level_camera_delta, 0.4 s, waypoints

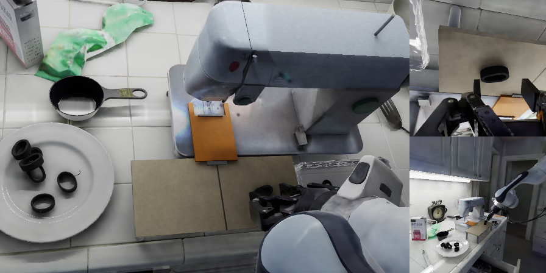R 259 598 211, -19 85 49, -94 -1 -34, 54. Camera 709, 22 87 44, 97 -25 0

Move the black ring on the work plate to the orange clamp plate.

R501501509502499499500
